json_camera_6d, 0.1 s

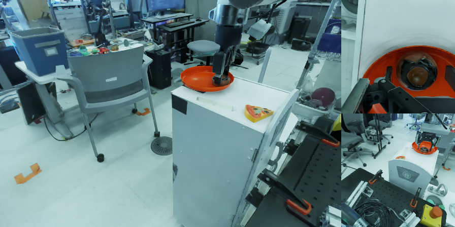R 170 -117 623, 1 82 57, -50 49 -71, 77. Camera 285, -1 -82 -57
{"arm": {"position": [0.170, -0.117, 0.623], "rotation": [0.864, 0.279, -0.419, -0.503, 0.492, -0.710], "gripper": 0.077}}

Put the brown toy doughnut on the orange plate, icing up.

{"arm": {"position": [0.169, -0.113, 0.628], "rotation": [0.863, 0.278, -0.422, -0.506, 0.493, -0.708], "gripper": 0.077}}
